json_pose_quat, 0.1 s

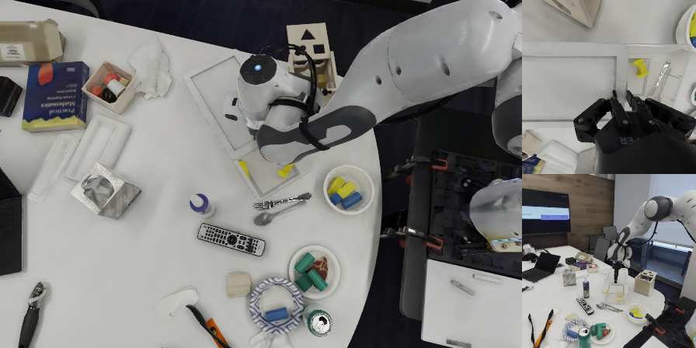R 639 -94 134, -1 2 -100, -67 74 2, 27. Camera 569 233 992, 5 -26 -96, -98 -20 0
{"arm": {"position": [0.639, -0.094, 0.134], "rotation": [0.003, 0.360, -0.933, -0.010], "gripper": 0.027}}

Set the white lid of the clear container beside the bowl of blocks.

{"arm": {"position": [0.634, -0.091, 0.148], "rotation": [0.005, 0.360, -0.933, -0.014], "gripper": 0.000}}
